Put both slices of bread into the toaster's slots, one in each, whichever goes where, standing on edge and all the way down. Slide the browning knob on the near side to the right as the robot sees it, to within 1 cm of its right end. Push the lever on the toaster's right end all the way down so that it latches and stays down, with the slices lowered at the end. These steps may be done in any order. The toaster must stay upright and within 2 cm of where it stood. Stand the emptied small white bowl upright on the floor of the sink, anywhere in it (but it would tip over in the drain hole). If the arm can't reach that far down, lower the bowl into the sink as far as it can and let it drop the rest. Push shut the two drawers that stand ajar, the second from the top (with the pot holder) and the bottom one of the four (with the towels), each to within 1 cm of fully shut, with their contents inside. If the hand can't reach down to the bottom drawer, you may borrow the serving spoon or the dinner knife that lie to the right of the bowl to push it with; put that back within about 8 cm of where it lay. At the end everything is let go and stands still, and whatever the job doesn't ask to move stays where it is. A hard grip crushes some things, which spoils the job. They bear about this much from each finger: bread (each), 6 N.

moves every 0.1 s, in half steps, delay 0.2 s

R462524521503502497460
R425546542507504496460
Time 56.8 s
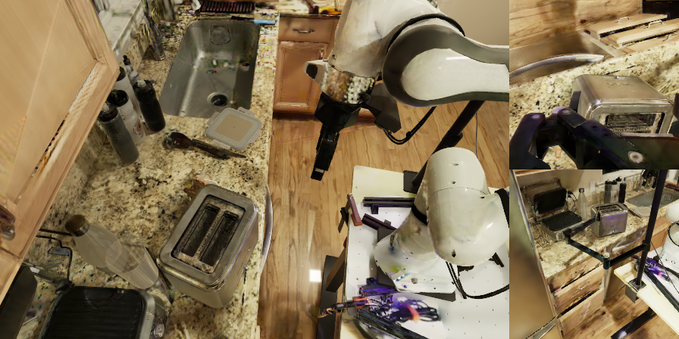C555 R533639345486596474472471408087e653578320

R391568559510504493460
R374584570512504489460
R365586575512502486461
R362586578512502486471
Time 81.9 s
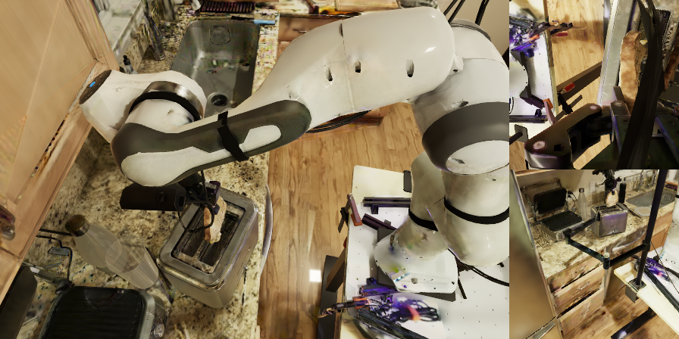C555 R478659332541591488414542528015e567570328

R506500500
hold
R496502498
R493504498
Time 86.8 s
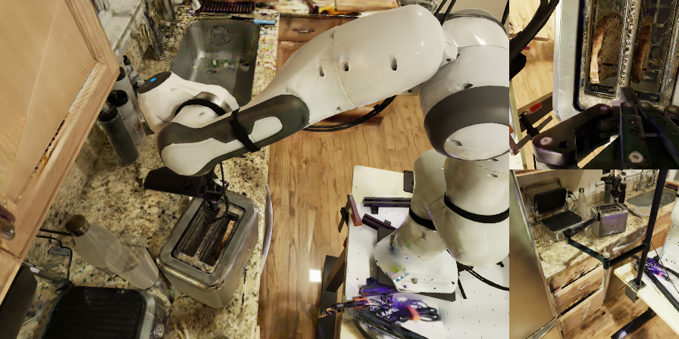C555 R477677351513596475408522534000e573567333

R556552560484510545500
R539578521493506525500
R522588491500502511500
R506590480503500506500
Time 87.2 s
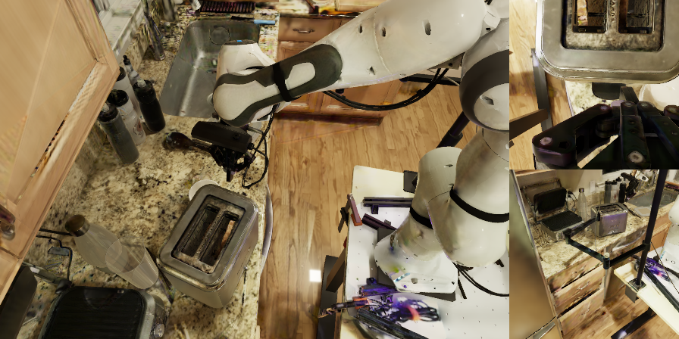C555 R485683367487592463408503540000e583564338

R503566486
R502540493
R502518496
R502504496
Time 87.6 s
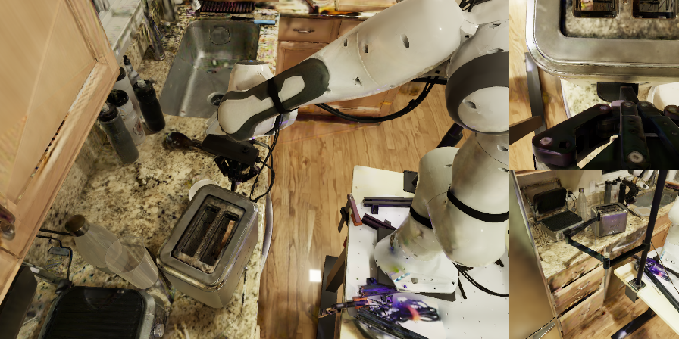C555 R486693365486592462408502539000e580565338

R502500496
hold
R504500496
R507500496
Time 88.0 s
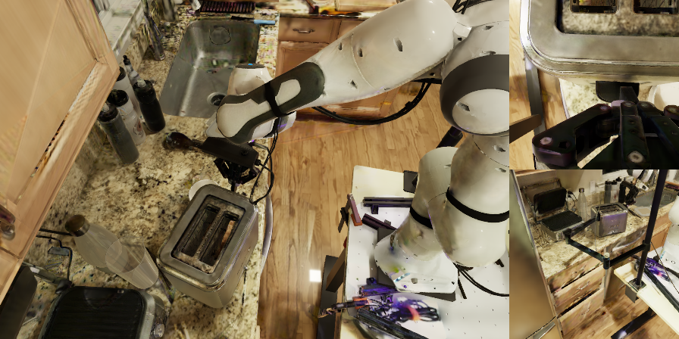C555 R485694365485592463408501539000e579565338

R507498496
R507496499
R504494499
R503496500
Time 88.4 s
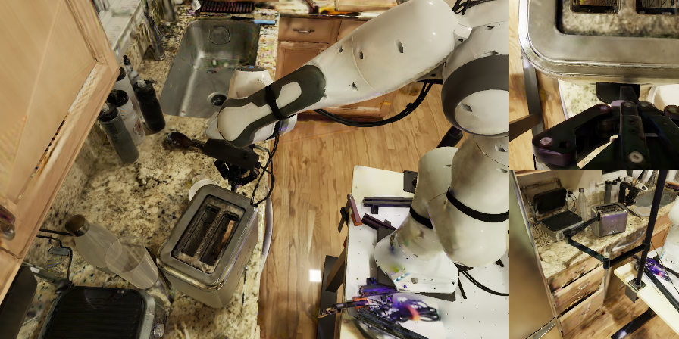C555 R486694364485592464408500539000e580565337

hold
hold
hold
hold
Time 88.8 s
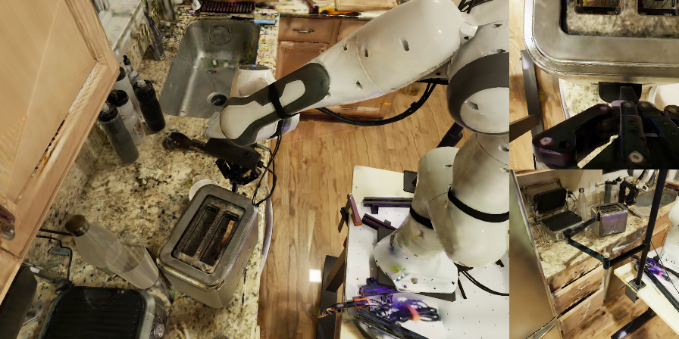C555 R486694364484592464408500540000e580565337

R497518500
R497534500
R499550501
R497564503
R496570504
R494572503
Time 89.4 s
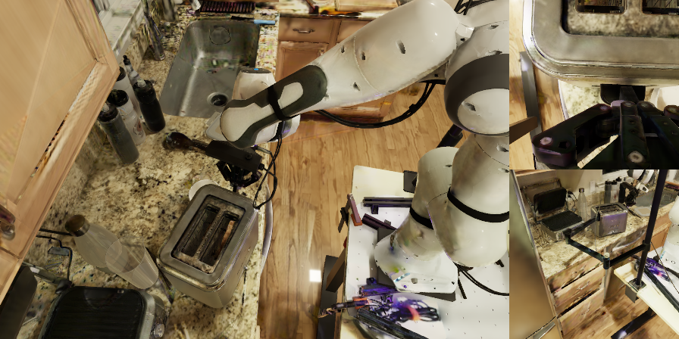C555 R487697364483591463408499540000e579566337

R494574503
R494574503
R494576503
R494576503
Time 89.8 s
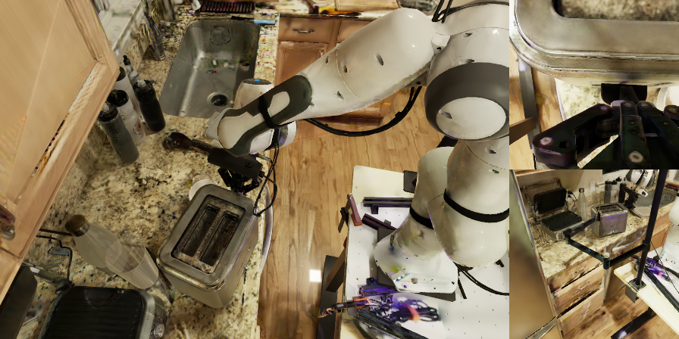C555 R487705364483591463408499540000e573567337

R494566503503498494500
R496558504502498493500
R497548503502498493500
R497540503502498493500
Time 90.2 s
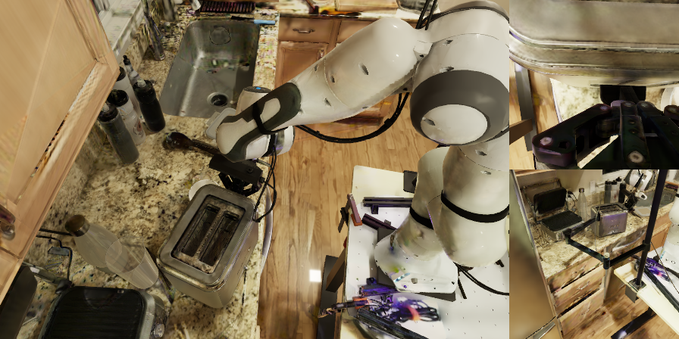C555 R486710363482591464409498540000e569569337

R497536503500498494500
R497534503
R496530504
R500500500500500500500
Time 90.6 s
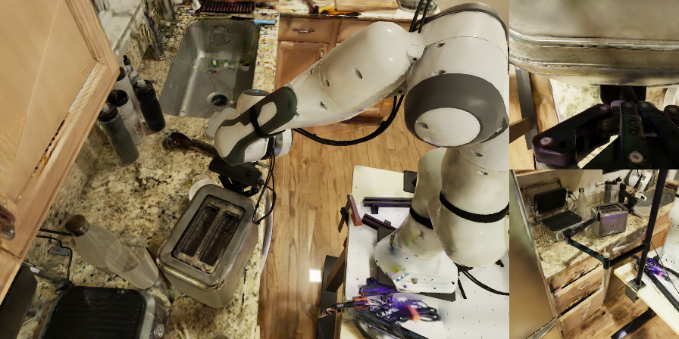C555 R486711363483592464408499540000e568570337

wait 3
R502476511
R503450524
R481448556503488503530
R460450581504476507530
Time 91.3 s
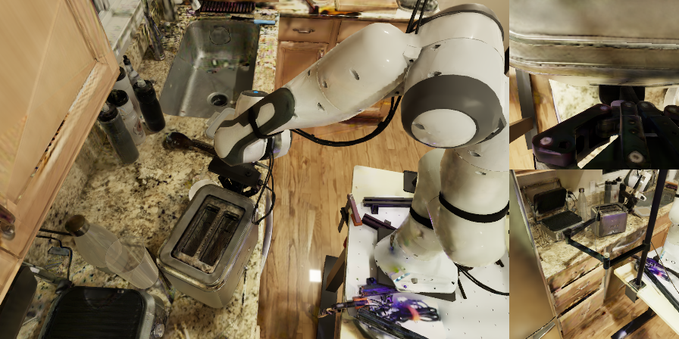C555 R486710365482592465408498540001e567570338

R435464601505466509528
R422484616507460510518
R441500590506468503509
R467508558503478497500
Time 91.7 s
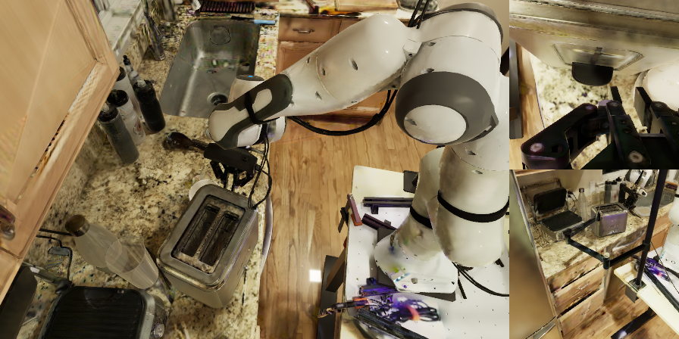C555 R478705376480592465405490528030e565572340

R485506528500488494500
R497498511500492494500
R500488506499494496500
R504484504499494496500
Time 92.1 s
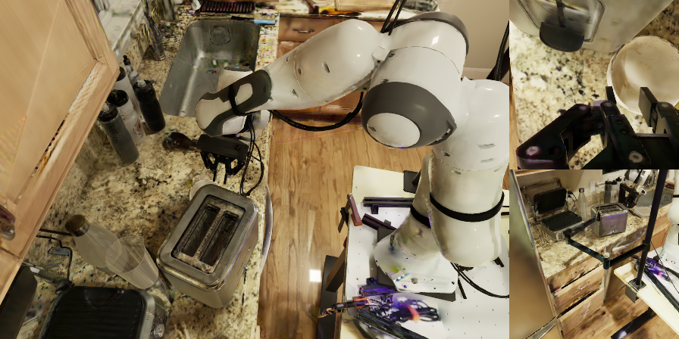C555 R473708382482592466403489522030e559576342

R504484504
R505490506
R506494503
R504496499
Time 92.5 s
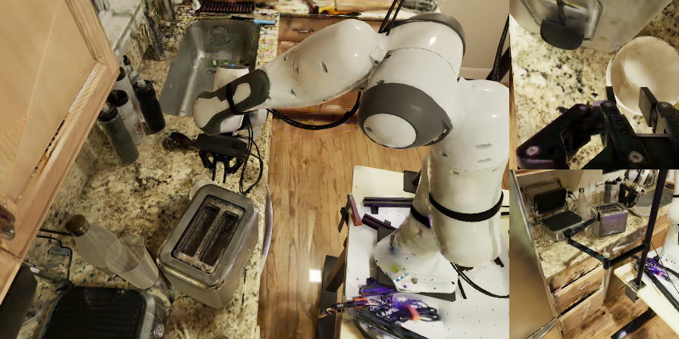C555 R473706383484592465402490518030e558576342

R503498497
R502498496
R500498497
R500498497
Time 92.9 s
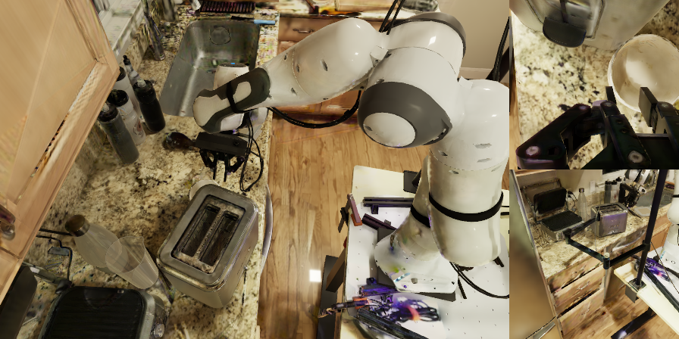C555 R474706383485592465402491519030e558576343

R500498497
R500498497
R500498497
R500498497
R500498497
hold
R502500496
R502500496
hold
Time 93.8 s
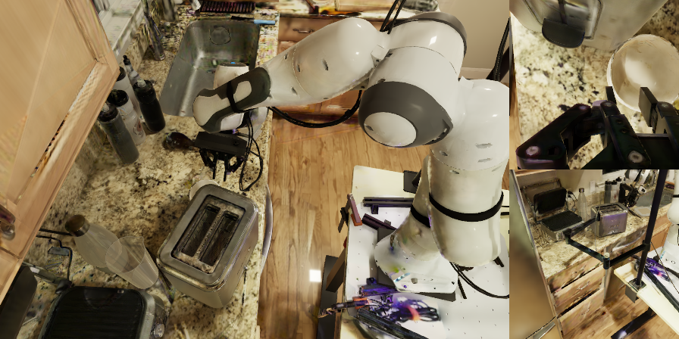C555 R473705383485592465402491519030e558576343

hold
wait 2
R500522476
R496542452501502501500
R495560447
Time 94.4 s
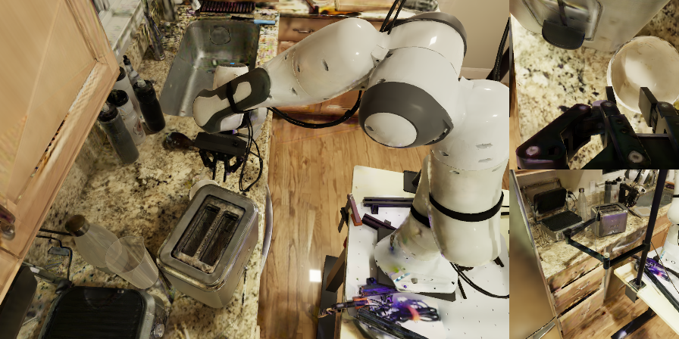C555 R474706382485592464402491519030e558576342

R489570456
R488572478501504504500
R487572498501504504500
R488564511503502506500
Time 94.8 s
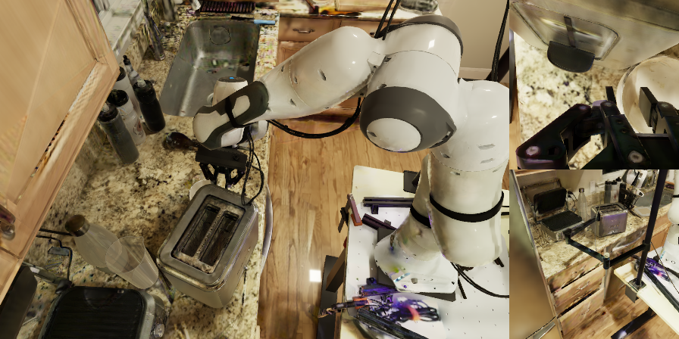C555 R474713374486592464402493519030e557577341

R487556515503502506500
R484540515501502507500
R481528515501500507500
R481520515501500507500
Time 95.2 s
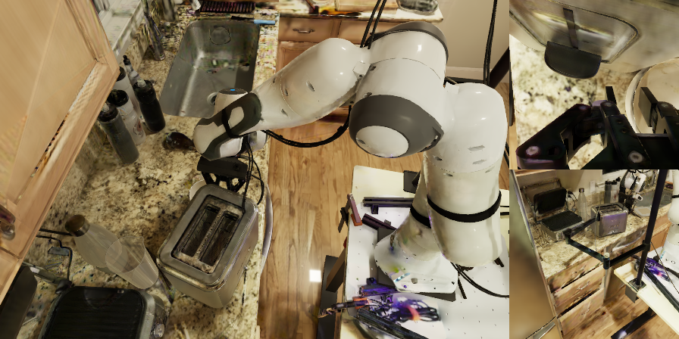C555 R475719373487593465402494519030e554579341

R478516515501500507500
R478516515501500507500
R478516515501500507500
R481514515501500507500
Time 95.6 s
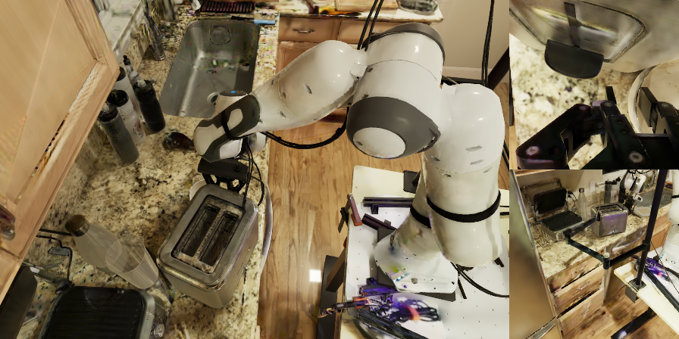C555 R475720373486593465402493519030e553580341

R487512512
R493508507
R496504501
hold
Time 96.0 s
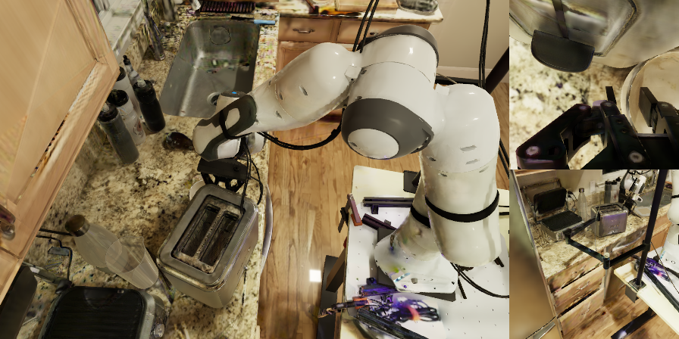C555 R473722375484592465402490519030e551581342

R499496499
R501496499
R503496500
R504496499
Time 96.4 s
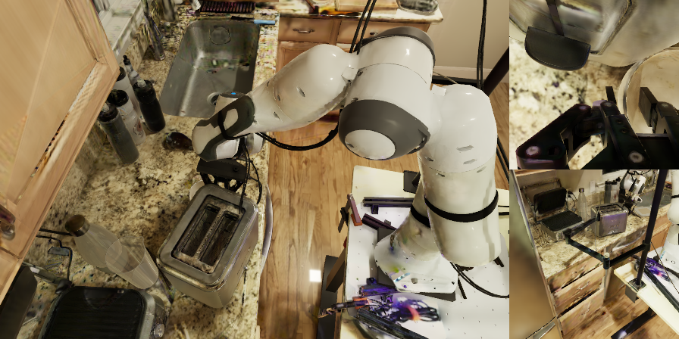C555 R472722375484592465402490519030e551582342

R504496499
R504496499
R504498499
R504496499
R504496499500502500470
R504498499500502500470
R504498499500502500472
R503498497500500500482
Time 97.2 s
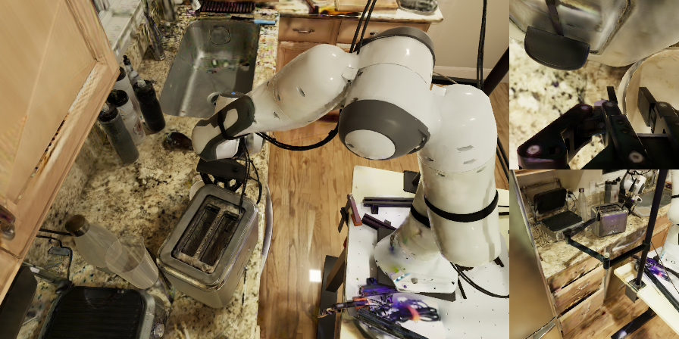C555 R472722375484592465402490519012e551582342

R503498497500500500493
R503496497500500500494
R503496497500500500494
R503496497500500500494
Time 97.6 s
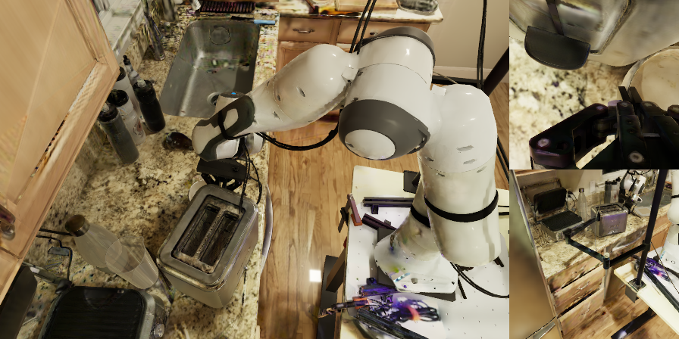C555 R473722375484592465402490519005e551582342

hold
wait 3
R500472503
R501448507499502499495
R505428544500514500495
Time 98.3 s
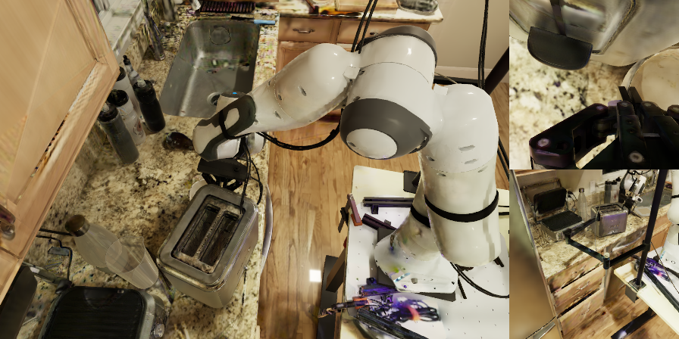C555 R473722375483592466402489520005e552581342

R515416581500526500495
R519428618500538500495
R523442640500544500495
R519468654501550499495
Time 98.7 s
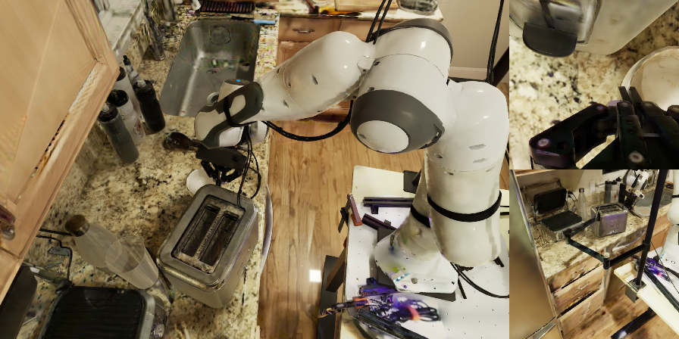C555 R472711385476592469406486530005e556578343

R508486662501554499495
R493498670503558500495
R482508678506562500495
R476518686508562500495
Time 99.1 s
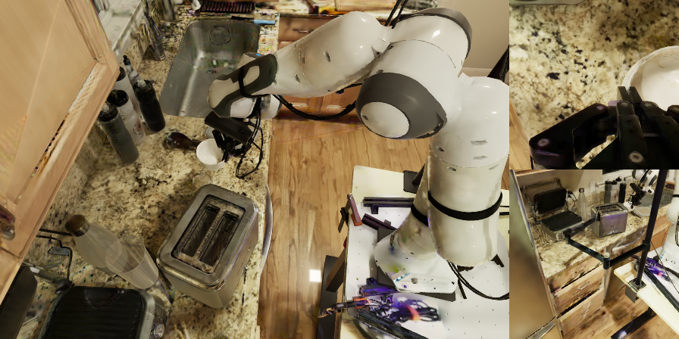C555 R478705407468592477417485554005e559577347

R473524689508562500495
R473526691508562500495
R472526694508562500495
R474524696508562500495
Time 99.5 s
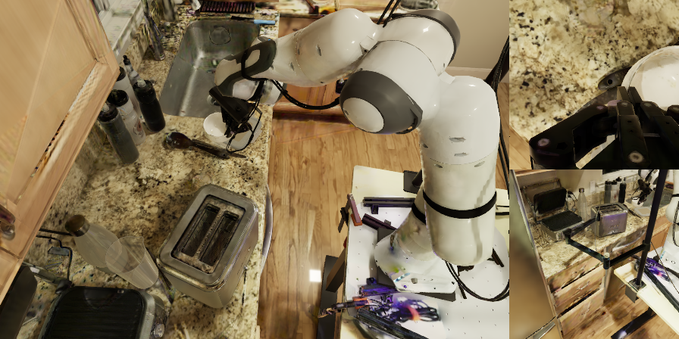C555 R478705436461592494443481580005e555583354

R474524696508562500495
R471526696510562502495
R471528696510560502495
R471530696510560502495
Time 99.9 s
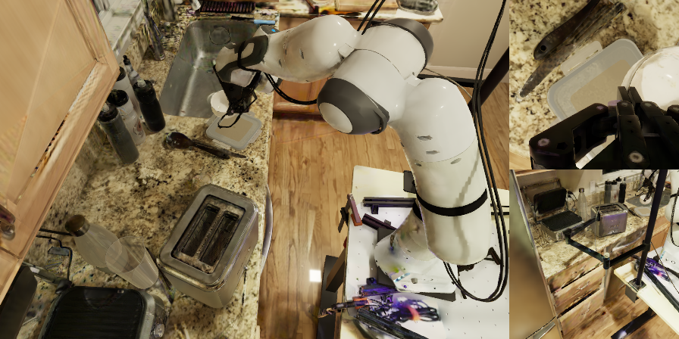C555 R479704462460591510472477593005e549592361

R471532696510560502495
R470532697510560502495
R468536695510560502495
R468550671508552500495
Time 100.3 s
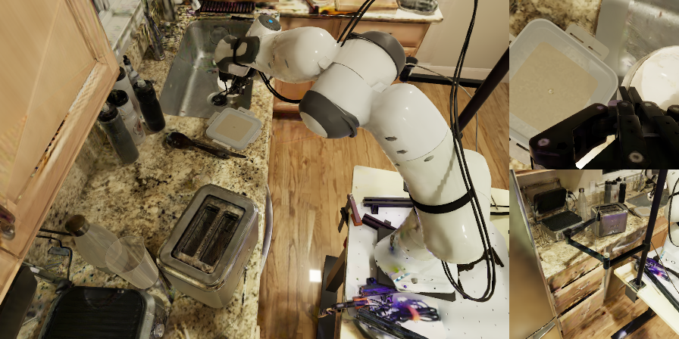C555 R479703486464590524501474597005e545604369

R467568644507544496495
R468592595503524494495
R467608555502510493495
R469620523499500493495
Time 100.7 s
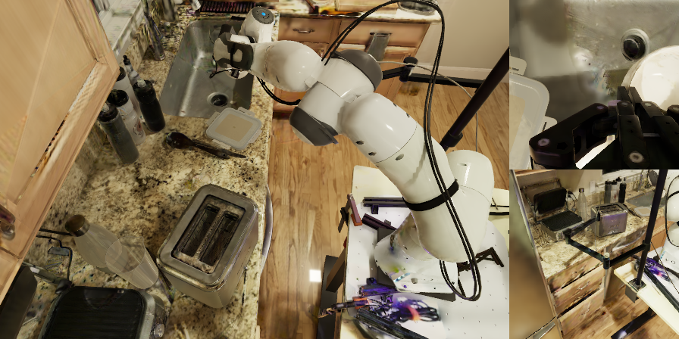C555 R479705509469588537528471591005e543621378

R471622507499496493495
R475620499499494493495
R476618498499494496495
R478616496
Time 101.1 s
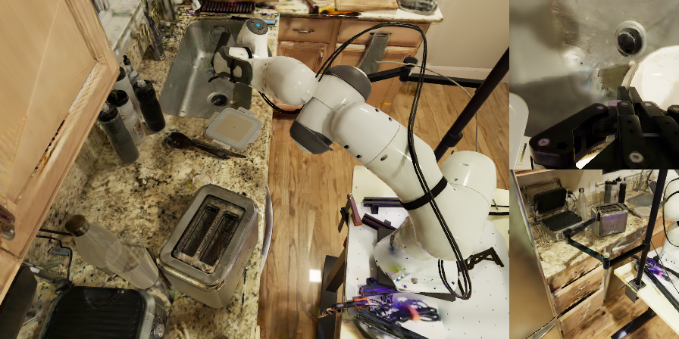C555 R478718512472588538529470591005e545635384

R479618498
R482594498
R480570496
R482548495501496499525
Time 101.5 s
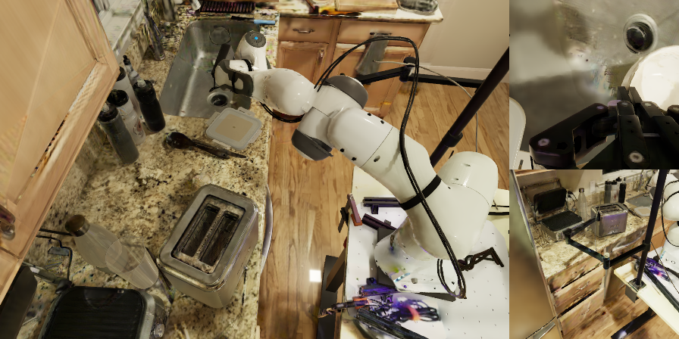C555 R478730513472588537529471591005e546643386

R481536491501496499525
R482534489500496497524
R486540485499496496514
R489540485497496497505
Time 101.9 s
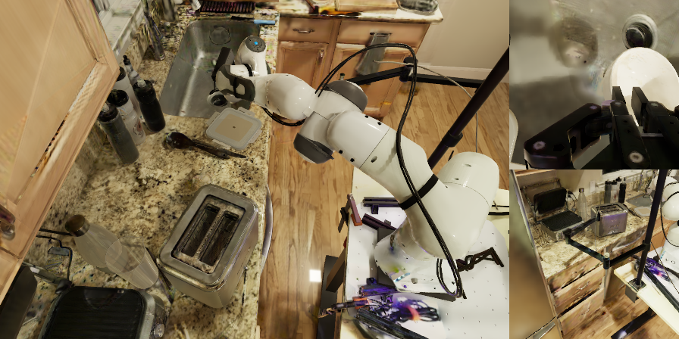C555 R477731514471588539529470591025e548648387

R489530488
R492514494
R493500498
R496492501
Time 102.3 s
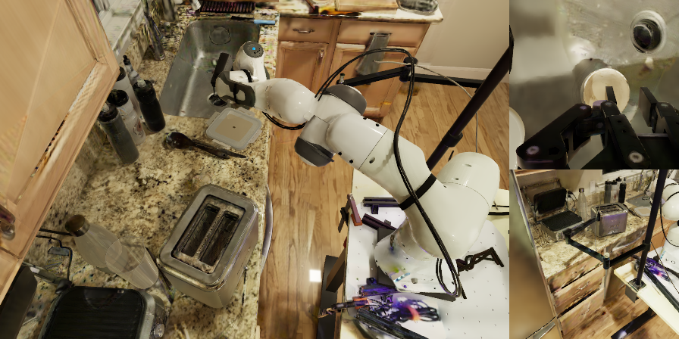C555 R476737512472588538528470591029e549651388

R497492500
R500496497
R502500496
R503502494
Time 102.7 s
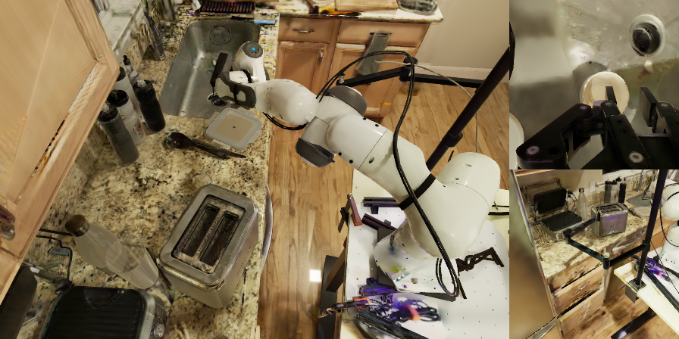C555 R475735513471588538527470591029e549652388

R503502497
R503500497
hold
hold
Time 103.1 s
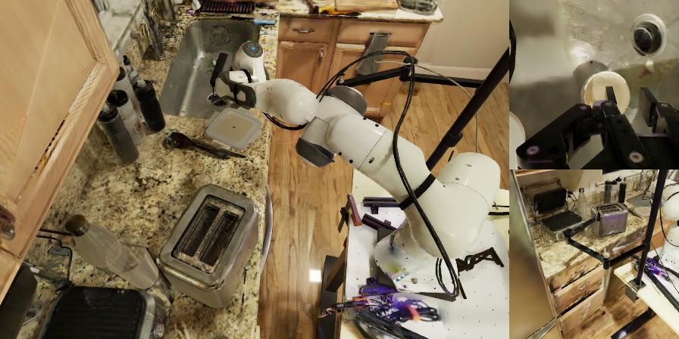C555 R475736512472588537527470591029e549652388

hold
hold
hold
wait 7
R497500497
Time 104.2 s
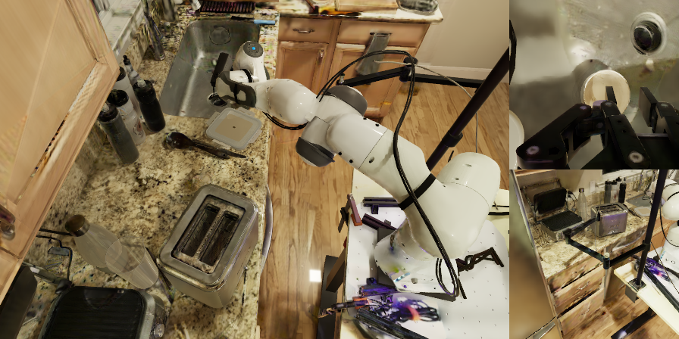C555 R476736512472588537528470591029e549652388

hold
hold
hold
hold
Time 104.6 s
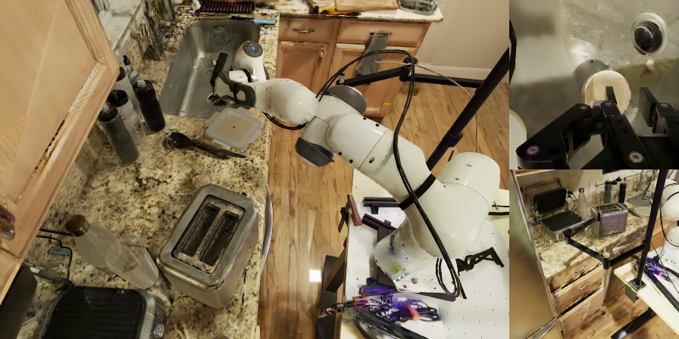C555 R475736512472589537527470592029e549651388

hold
R501468501
R501436501
R500408500
R500392497
R504414463500480506507
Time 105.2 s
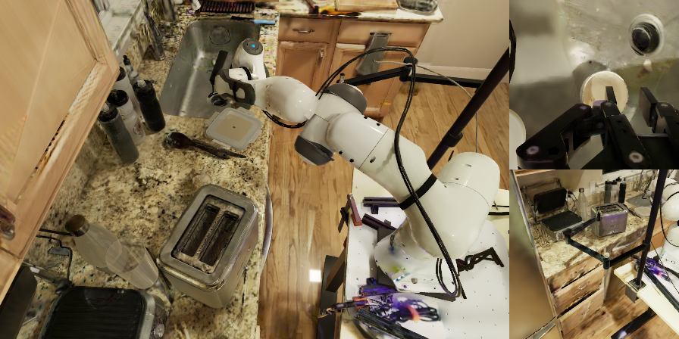C555 R475730513471588538528470591029e548646387

R508440432499462514507
R510464401505450520506
R512474386510446523500
R518480378521448516500
